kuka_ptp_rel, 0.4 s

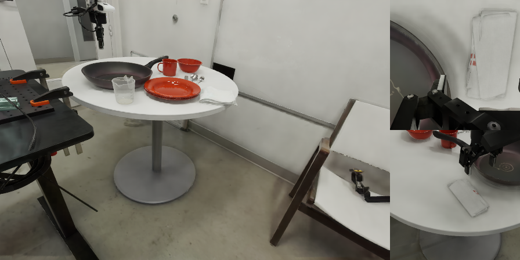R joints 23 32 5 -112 -7 143 63, 539 295 115, -2 -1 -100, 50 87 -2, 88. Camera 11 -755 341, 69 49 -53, 64 -76 12

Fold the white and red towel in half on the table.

PTP_REL {A1 0.15, A2 -0.13, A3 -0.10, A4 0.00, A5 0.12, A6 -0.07, A7 -0.02}
GRIP(88.4)
